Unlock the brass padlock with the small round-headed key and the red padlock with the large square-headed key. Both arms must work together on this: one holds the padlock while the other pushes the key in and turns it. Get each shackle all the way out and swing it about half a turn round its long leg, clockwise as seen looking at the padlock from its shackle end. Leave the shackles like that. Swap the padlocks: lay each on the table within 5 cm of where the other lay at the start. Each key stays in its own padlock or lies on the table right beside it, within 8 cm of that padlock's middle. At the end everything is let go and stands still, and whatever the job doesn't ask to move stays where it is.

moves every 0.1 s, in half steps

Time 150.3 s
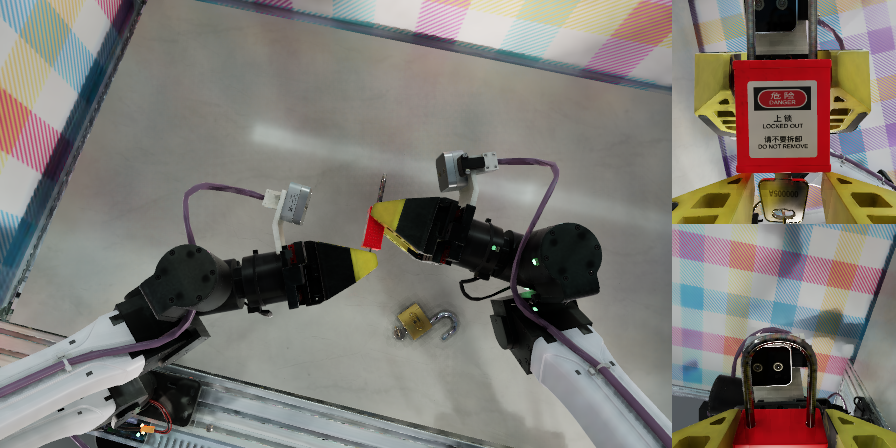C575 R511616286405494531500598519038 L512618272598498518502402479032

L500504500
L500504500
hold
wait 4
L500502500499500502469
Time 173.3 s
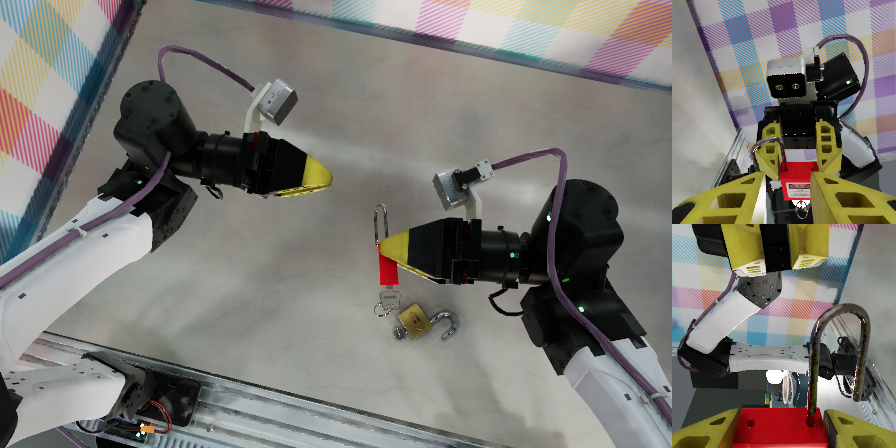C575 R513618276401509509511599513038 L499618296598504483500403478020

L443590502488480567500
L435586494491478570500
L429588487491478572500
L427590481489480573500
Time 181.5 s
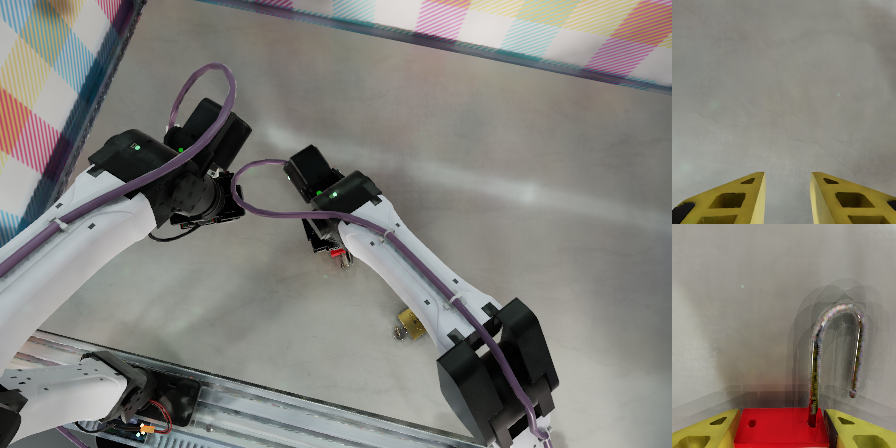C575 R501685297497599513595499530041 L456658300495598519598501520031

R500494498500498500538 L500500500500500500540
R500484498500498500531 L500502500500500500526
R497466505 L500500500500500500508
R497446505
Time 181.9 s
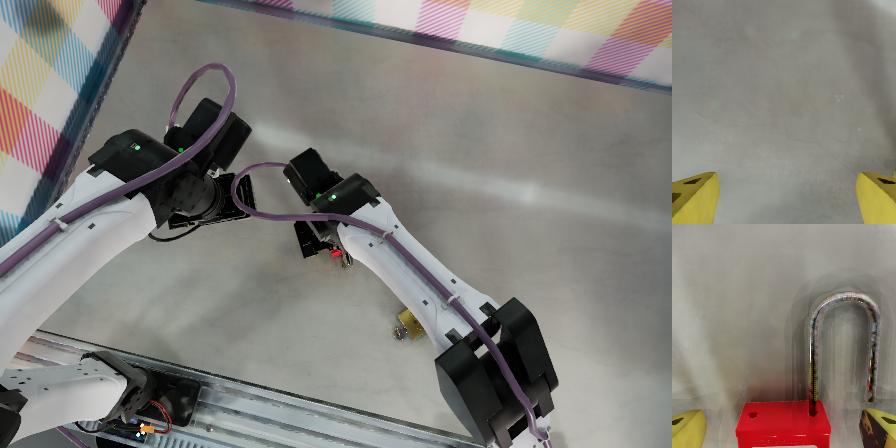C575 R501686296497599512595499530075 L456658300495598519598501520067

R496424509
R499406504503502503500
R505400497500506502500
R525412475500520500500
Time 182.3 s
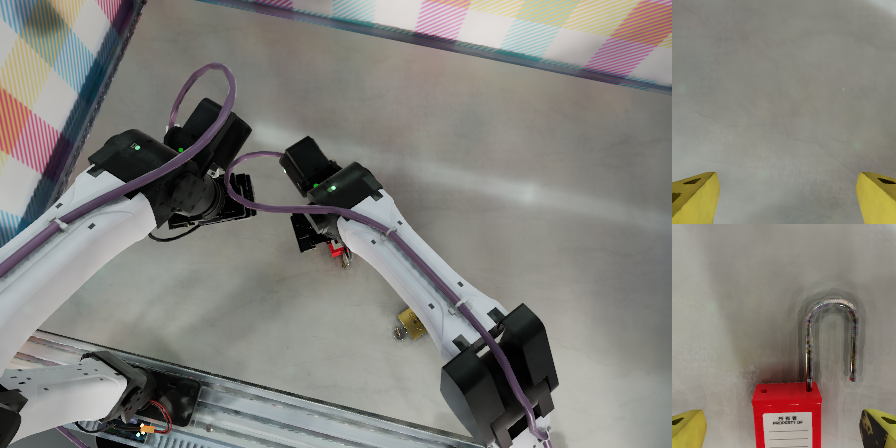C575 R500679297497599512596499529075 L456658300495598519598501520067

R536416462500534502500
R548424451500544502500
R553434448500550502500
R553448450500554500500
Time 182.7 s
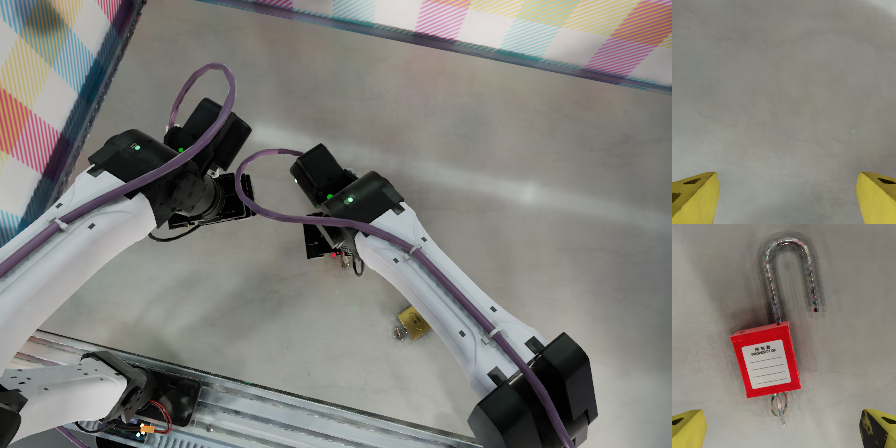C575 R506672290499599511599500510075 L456658300495598519598501520067

R552454452502556500500
R551458454504556501500
R551458456504556501500
R548460459507556502500 L526508496500498498500
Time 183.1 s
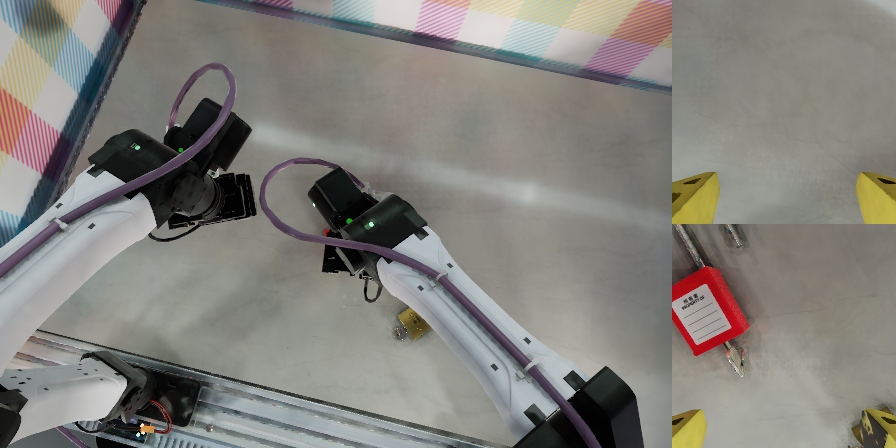C575 R514670281504600508599498484075 L456658300495598519598501520067

R547464464507556504500 L552514493498496499500
R544470469507552504500 L578520489495494497500
R537474476509548502500 L587518493497490497500
R533476482509542502500 L585516495497486495500
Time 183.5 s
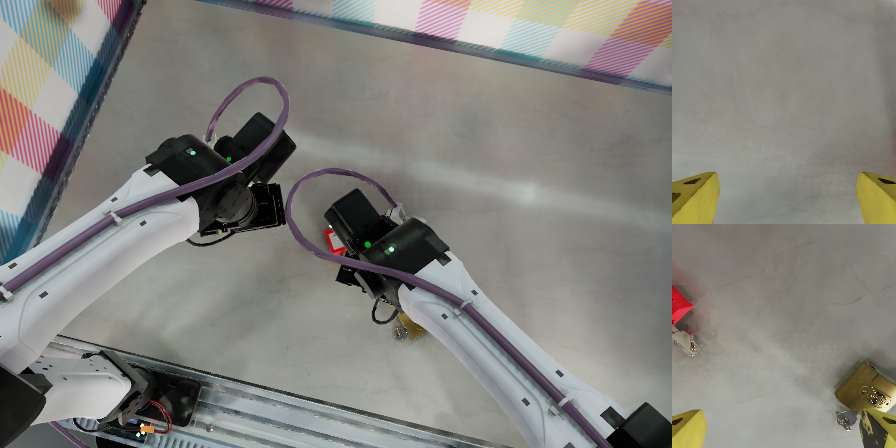C575 R520670273506600506593497462075 L468662297494599516598503518067

R525476492509532502500 L560508500499486496500
R526478489509530502500 L560510500499486496500
R528478489509532502500 L567512496499486494500
R534482481507536502500 L582518492497488495500
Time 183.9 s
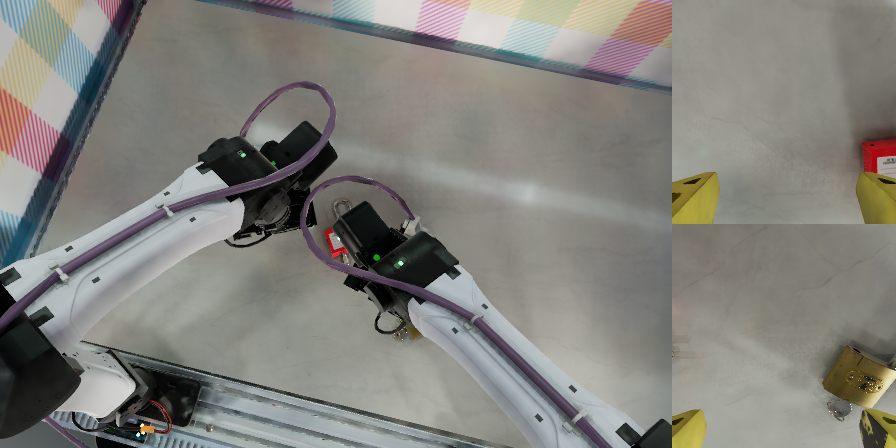C575 R523671269507600506587497450075 L479665297495599515598502522067

R529478491509528502500 L562514491497490497500
R531480490509530502500 L562516491495488495500
R533484490509532502500 L564516492495488495500
R535486485506534500500 L572518490493488496500
